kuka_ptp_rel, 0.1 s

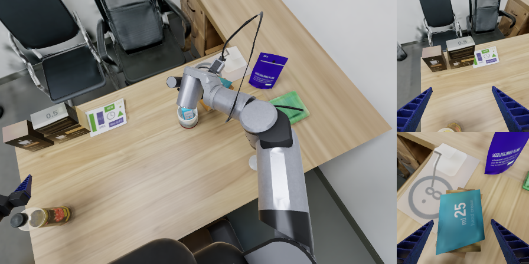R joints -83 -49 86 -58 -56 72 12, 561 -407 136, 33 -58 -74, -87 -50 0, 103. L joints -14 47 30 -132 58 87 83, 442 321 329, 80 -20 -56, -25 -97 -1, 103. Camera 164 -129 892, 30 -14 -94, -43 -90 -1

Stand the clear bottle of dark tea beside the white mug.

R: PTP_REL {A1 -0.87, A2 -1.20, A3 -0.20, A4 -2.80, A5 -0.25, A6 1.81, A7 0.96}
R: GRIP(103.3)
